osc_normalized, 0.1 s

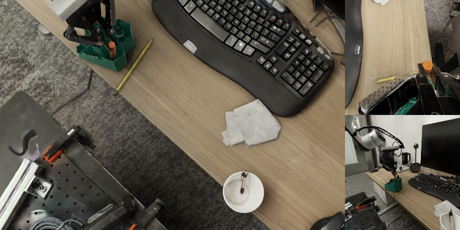R 540 210 157, 1 -66 -75, -100 -2 1, 14. Camera 408 -121 1052, 13 13 -98, 71 -70 0

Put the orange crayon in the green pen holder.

[0.002, 0.003, -0.019, 0.000, 0.000, 0.000, 1.00]
